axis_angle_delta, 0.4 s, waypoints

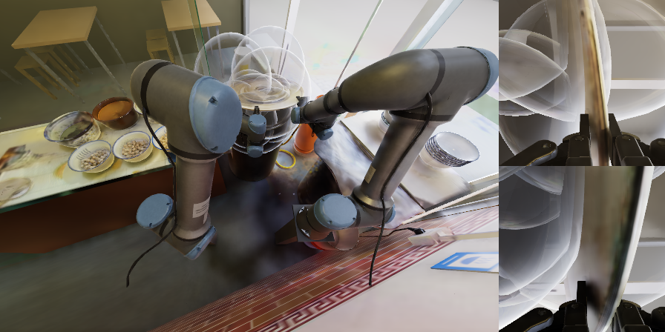R 696 -311 139, 95 31 -3, 4 -1 100, 17. L 594 -55 146, 100 -5 -4, 4 1 100, 14. Camera -134 -2 747, 50 -2 -86, 0 -100 2

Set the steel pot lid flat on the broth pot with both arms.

right position: 0.7 2.2 -2.5; rotation: -0.12 -0.23 0.97 4.3; gripper: 0.0
left position: -1.1 1.2 -2.7; rotation: -0.40 -0.30 0.87 2.4; gripper: 0.0
